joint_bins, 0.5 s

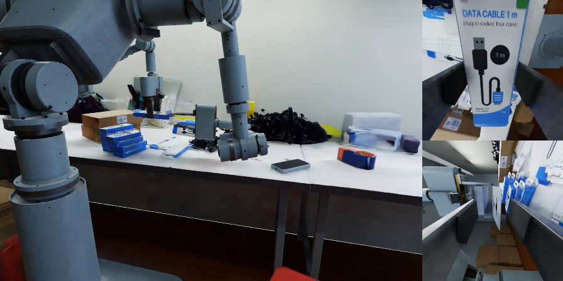R joints -43 81 -108 82 -76 74 -11, 414 -90 168, -1 100 4, 2 4 -100, 48. L joints -23 96 -17 -87 -65 107 4, 414 33 186, 1 0 -100, -100 -1 -1, 62. Camera -647 -542 382, 93 26 -26, 27 -96 0

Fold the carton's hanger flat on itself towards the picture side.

128 129 127 128 127 127 128 107 128 128 128 128 128 128 128 139
